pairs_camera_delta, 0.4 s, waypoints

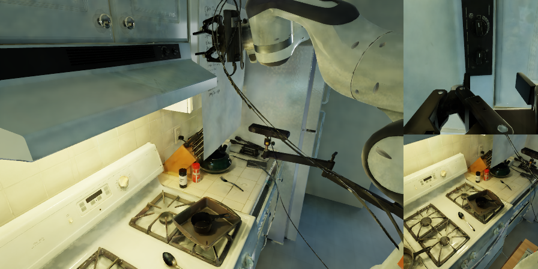R -16 -306 751, -86 -5 51, -12 -95 -29, 61. Camera 763, 0 -92 -39

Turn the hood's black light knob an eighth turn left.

position x=+16 y=+5 z=-10 rotation rx=-0.8 ry=-1.1 rz=-1.4 grip=-1
